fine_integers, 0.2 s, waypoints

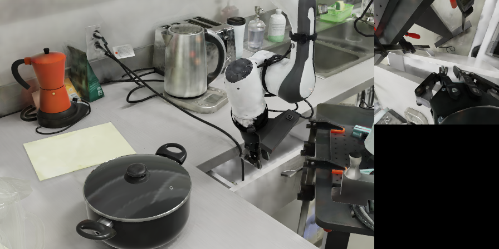R 329 -3 5, -21 -30 -93, 47 80 -37, 34. Camera 276 1111 751, 21 -84 -50, -97 -24 0
32941,-342,521,-7822,-28633,5298,3384

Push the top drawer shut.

31130,2227,-1083,-6881,-28550,5576,3366
